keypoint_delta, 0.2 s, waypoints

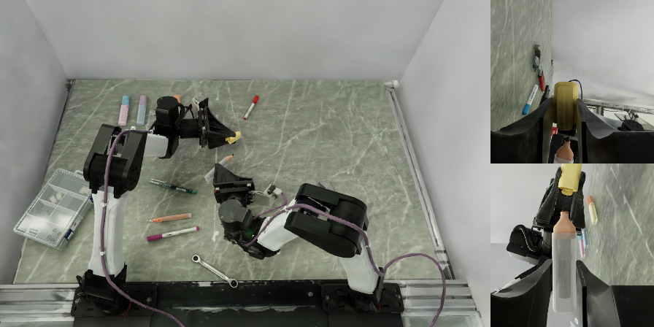R -41 835 488, -3 6 100, 13 99 -6, 23. L -19 842 607, 99 8 14, 7 -99 11, 23. Camera 950, 2 85 52, 100 -3 0

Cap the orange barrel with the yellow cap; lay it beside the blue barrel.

R493486512513513498502467503 L507484492498506492504461500
